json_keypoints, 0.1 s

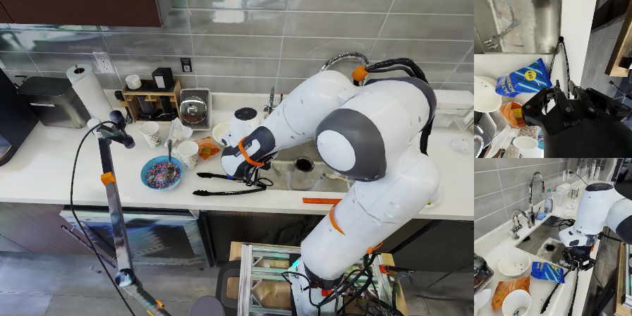R 317 285 268, 2 4 -100, -100 -2 -2, 30. Camera -267 249 1131, 62 5 -78, 8 -100 0
{"arm": {"points": [315.5, 280.9, 388.4, 342.2, 285.8, 268.9, 292.5, 284.7, 268.1]}}

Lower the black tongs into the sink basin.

{"arm": {"points": [300.0, 302.8, 387.7, 325.4, 307.2, 267.9, 275.9, 303.0, 267.6]}}
